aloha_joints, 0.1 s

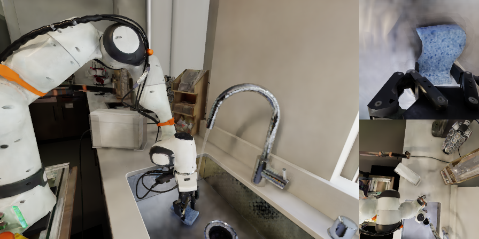R joints 16 49 -16 -124 50 174 25, 508 -100 -158, 7 -11 -99, 94 35 3, 62. Camera 207 -533 422, 45 84 -31, 89 -46 6
[0.272, 0.859, -0.283, -2.163, 0.874, 3.039, 0.428, 0.70]

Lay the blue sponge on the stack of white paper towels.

[0.230, 0.743, -0.258, -2.240, 0.862, 3.019, 0.320, 0.24]
